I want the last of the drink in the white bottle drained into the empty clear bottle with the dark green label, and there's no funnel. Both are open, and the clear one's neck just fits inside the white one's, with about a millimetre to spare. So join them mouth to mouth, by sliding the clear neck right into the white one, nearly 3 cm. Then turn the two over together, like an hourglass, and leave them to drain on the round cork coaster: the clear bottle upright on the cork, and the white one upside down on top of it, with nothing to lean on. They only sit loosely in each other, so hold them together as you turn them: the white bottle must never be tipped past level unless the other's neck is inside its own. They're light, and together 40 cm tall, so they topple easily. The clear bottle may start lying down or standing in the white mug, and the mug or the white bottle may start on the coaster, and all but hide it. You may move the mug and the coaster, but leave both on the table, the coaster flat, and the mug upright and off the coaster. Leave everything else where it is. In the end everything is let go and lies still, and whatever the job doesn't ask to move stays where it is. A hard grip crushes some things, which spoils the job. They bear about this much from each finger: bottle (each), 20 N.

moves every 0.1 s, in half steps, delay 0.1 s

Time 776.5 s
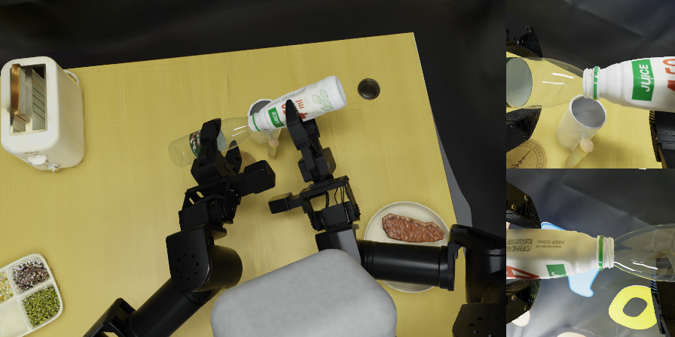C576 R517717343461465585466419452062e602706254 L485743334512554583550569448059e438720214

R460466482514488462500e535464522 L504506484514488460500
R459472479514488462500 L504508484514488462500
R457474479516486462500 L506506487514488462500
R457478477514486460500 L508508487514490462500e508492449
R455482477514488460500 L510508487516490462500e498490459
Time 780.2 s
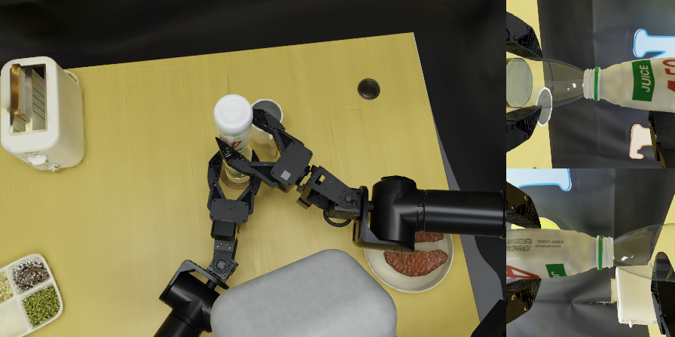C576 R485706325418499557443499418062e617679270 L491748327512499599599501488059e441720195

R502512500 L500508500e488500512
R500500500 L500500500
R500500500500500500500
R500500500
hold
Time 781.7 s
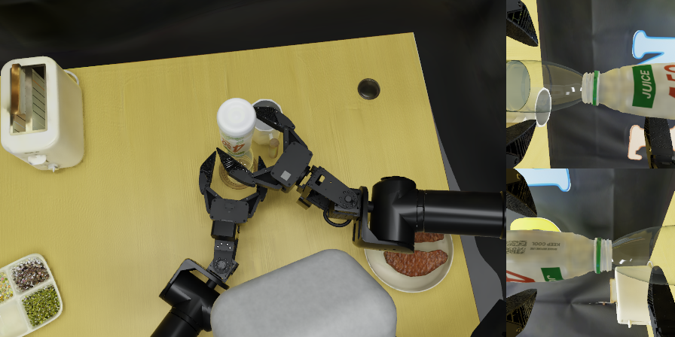C576 R485707325418499557443499418091e618679270 L491748327512498599599501488092e440720196

R507496495 L499500492
R514498490 L497500481
R530500476 L496502461
R544506466 L494504444
R553508460 L494504432
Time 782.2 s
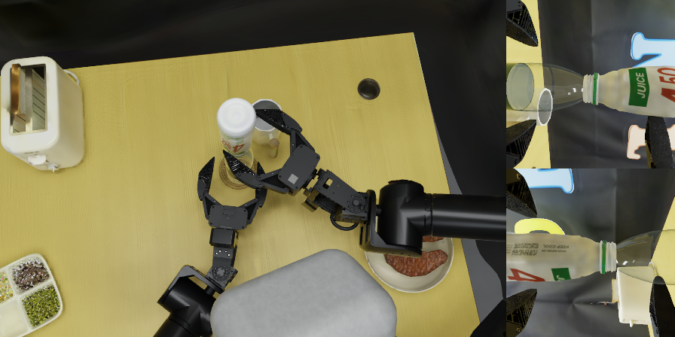C576 R488705323418498557443500418091e620678268 L490748324511498599599501489092e439719194

R555508458 L493504430
R544506464 L495504443
R533508473 L495504457
R515504484 L497502477
R503504492 L499502492
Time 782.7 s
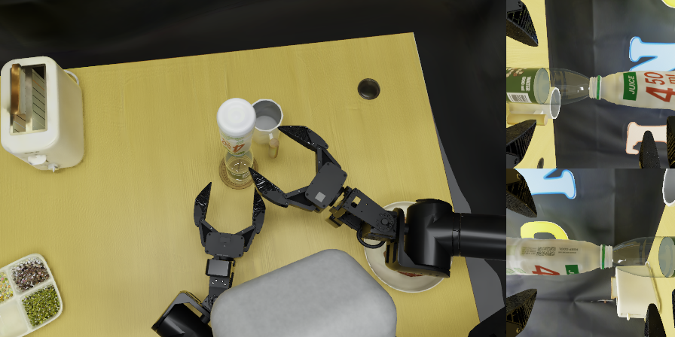C576 R501706315418499557443500418091e629673259 L489749309512498599599501488092e435716184

R499502496
R499502496
R499504496
R499504496
R500504498
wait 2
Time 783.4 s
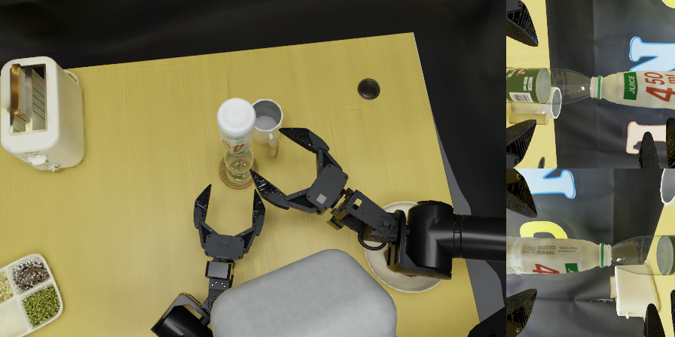C576 R501706315418499557443499418091e629673259 L489749308512498599599501488092e434715184

hold
hold
hold
hold
hold
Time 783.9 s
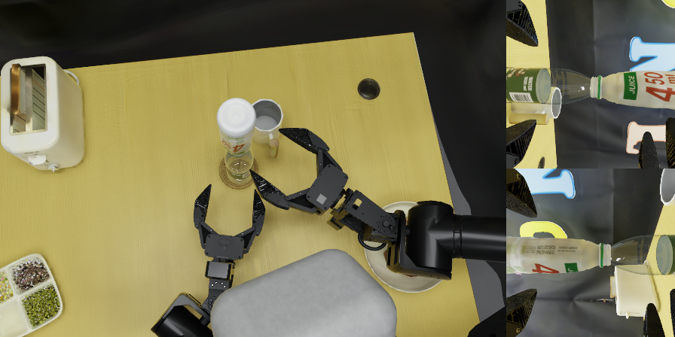C576 R501706314418499557443499418091e629673259 L489749308512498599599501488092e434715184

hold
hold
hold
hold
hold
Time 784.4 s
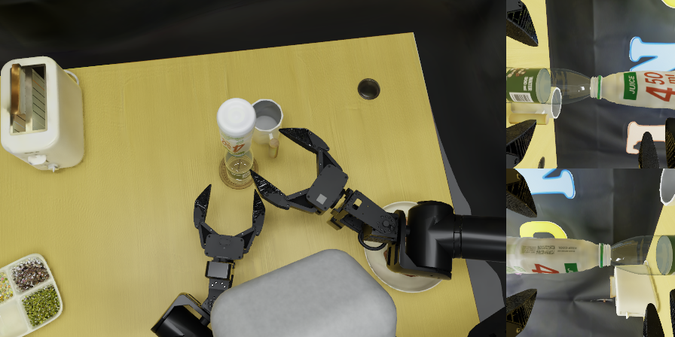C576 R501706315418499557443499418091e629673259 L489749308512498599599501488092e434715184

done
